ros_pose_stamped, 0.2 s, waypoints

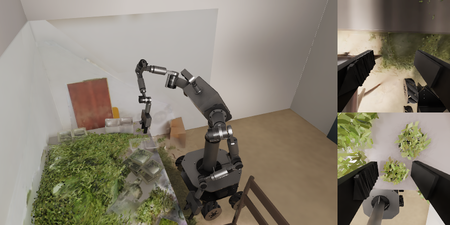R 599 -205 21, 21 0 -98, -1 -100 -1, 58. L 464 444 -338, 35 0 -94, -2 -100 0, 72. Base. Camera 963 1334 1273, -30 -77 -56, -93 36 0
right_pose: {position: {x: 0.5989, y: -0.2048, z: 0.0213}, orientation: {x: -0.995, y: 0.006, z: -0.104, w: 0.002}}
right_gripper: {position: 0.0576}
left_pose: {position: {x: 0.4640, y: 0.4440, z: -0.3382}, orientation: {x: -0.984, y: 0.009, z: -0.177, w: 0.001}}
left_gripper: {position: 0.0720}
base: {forward: 0.0000, left: 0.0000, turn_left: 0.000}

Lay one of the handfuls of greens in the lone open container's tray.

right_pose: {position: {x: 0.5993, y: -0.2054, z: 0.0191}, orientation: {x: -0.995, y: 0.006, z: -0.104, w: 0.002}}
right_gripper: {position: 0.0572}
left_pose: {position: {x: 0.4641, y: 0.4438, z: -0.3382}, orientation: {x: -0.984, y: 0.009, z: -0.177, w: 0.001}}
